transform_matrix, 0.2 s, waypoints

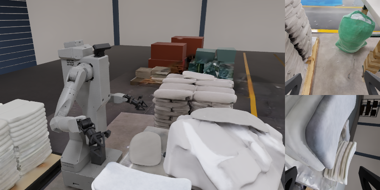R 522 -799 264, 77 -49 -41, 34 -22 91, 89. L 445 247 76, 93 -2 -37, -2 -100 1, 89. Head -22 46. Camera 1048 -1685 955, -29 89 -34, 95 31 0
right matrix: 0.541 0.341 0.769 0.522 0.841 -0.221 -0.493 -0.799 0.002 0.914 -0.406 0.264; gripper: 0.089
left matrix: 0.372 -0.015 0.928 0.445 0.003 -1.000 -0.018 0.247 0.928 0.009 -0.372 0.076; gripper: 0.089
head: -0.382 0.806

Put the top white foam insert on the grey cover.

right matrix: 0.538 0.340 0.771 0.562 0.843 -0.220 -0.491 -0.818 0.003 0.914 -0.405 0.232
left matrix: 0.371 -0.015 0.928 0.445 0.003 -1.000 -0.017 0.247 0.928 0.009 -0.371 0.076
